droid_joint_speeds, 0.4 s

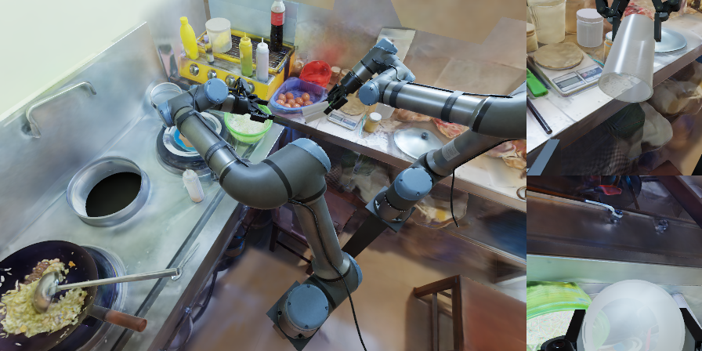R joints -94 -79 -120 -55 127 140, 446 -307 286, 26 58 -77, -69 67 27, 57. L joints -96 -126 -57 -130 33 133, 573 -109 317, -46 -79 -40, -88 47 8, 87. Camera 21 464 1048, 39 -38 -84, -69 -73 1

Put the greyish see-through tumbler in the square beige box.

[0.10, -0.34, -0.06, 0.80, 0.43, -0.14, 0.81, 0.00, 0.00, 0.00, 0.00, 0.00, 0.00, 0.00]
